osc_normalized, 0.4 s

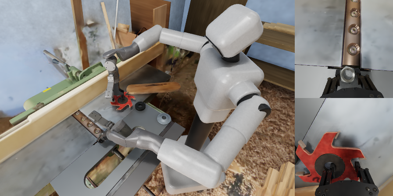R 539 -154 42, 2 11 -99, 99 -17 0, 46. L 622 96 36, 51 -43 -74, -64 -77 0, 35. Camera 441 543 758, -9 -69 -72, -99 14 0

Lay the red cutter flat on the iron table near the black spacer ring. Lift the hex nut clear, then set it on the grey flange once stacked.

[0.005, 0.004, 0.000, -0.004, -0.001, 0.004, 1.00, 0.000, 0.000, 0.000, 0.000, 0.000, 0.000, 1.00]
